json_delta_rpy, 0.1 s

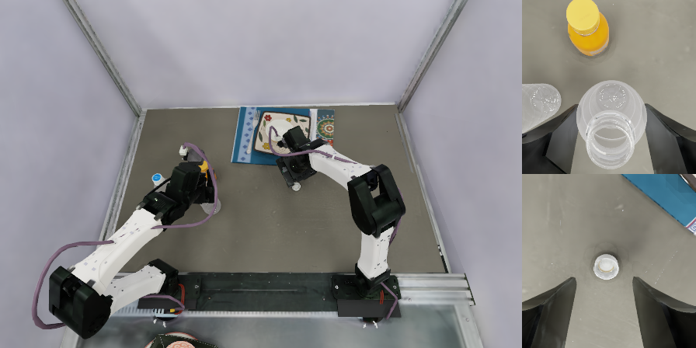R 357 -109 55, 31 18 -93, 48 -87 -1, 60. L 275 200 152, 74 -8 -67, -9 -100 2, 65. Camera -141 -25 964, 50 4 -87, 1 -100 -4

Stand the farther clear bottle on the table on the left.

{"right": {"position": {"x": 0.3, "y": -0.4, "z": 0.0}, "grip": 0.70}, "left": {"position": {"x": 0.1, "y": 0.4, "z": -0.9}, "rotation": {"roll": 0.1, "pitch": 0.2, "yaw": 0.0}, "grip": 1.00}}
